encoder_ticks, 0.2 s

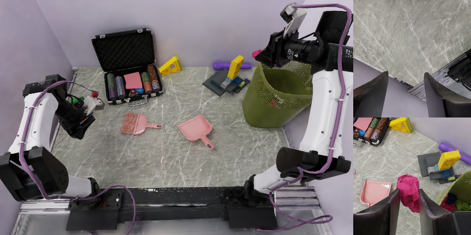R joints -13 91 120 -63 -42 -25, 379 -291 423, 76 51 -41, 56 -83 0, 27. L joints 14 83 75 -78 8 62, 231 369 170, 11 -13 -99, -75 -66 0, 52. Camera -124 7 858, 52 -3 -86, -2 -100 2
1898,3083,3416,1326,1574,1769,27,2207,2988,2904,1157,2141,2750,52

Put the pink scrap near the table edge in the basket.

1839,3118,3469,1301,1579,1764,0,2207,2988,2904,1157,2141,2750,52
